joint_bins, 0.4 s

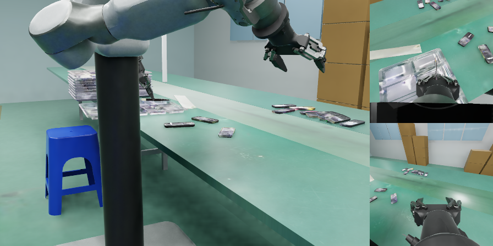R joints 83 -73 -85 116 5 -28 -78, 297 -463 240, 77 29 -57, 37 -93 2, 89. L joints 116 32 -4 -115 -88 -20 -11, 248 401 64, 38 -18 -91, -43 -90 0, 7. Camera -288 -1091 300, 41 89 -22, 91 -42 0

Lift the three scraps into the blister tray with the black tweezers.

128 128 128 128 128 128 128 255 133 136 118 130 129 135 129 17
